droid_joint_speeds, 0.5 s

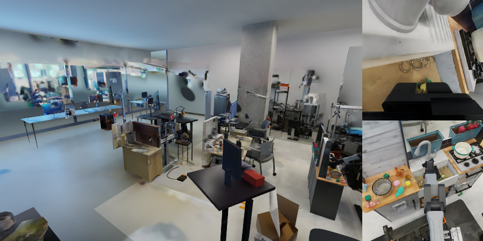R joints -21 189 146 -8 28 -26, 532 -309 98, 36 -64 -68, -22 -76 61, 0. Camera 1027 2990 1475, 56 -79 -25, -81 -58 0

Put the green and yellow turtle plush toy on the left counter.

[0.03, -0.34, -0.35, -0.08, -0.02, 0.07, 1.00]
